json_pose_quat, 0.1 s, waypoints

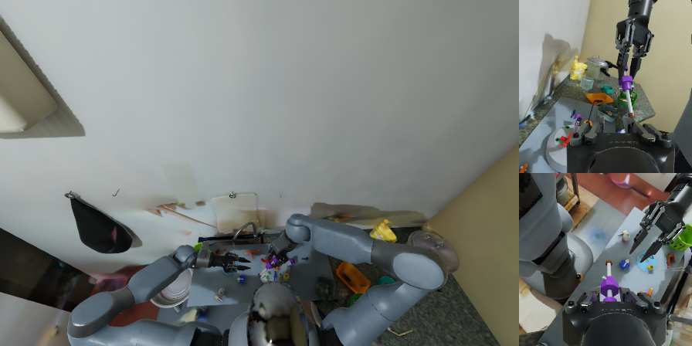R 296 -28 366, -8 32 -95, 84 54 11, 32. L 314 79 318, -6 -94 -32, -96 -3 27, 32. Camera -41 38 1313, 70 -3 -72, -5 -100 -1
{"right": {"position": [0.296, -0.028, 0.366], "rotation": [0.113, -0.466, -0.869, -0.121], "gripper": 0.032}, "left": {"position": [0.314, 0.079, 0.318], "rotation": [0.478, 0.634, -0.509, 0.332], "gripper": 0.032}}

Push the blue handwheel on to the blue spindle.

{"right": {"rotation": [0.112, -0.467, -0.869, -0.119], "gripper": 0.018}, "left": {"position": [0.336, 0.101, 0.287], "rotation": [0.421, 0.637, -0.544, 0.348], "gripper": 0.034}}
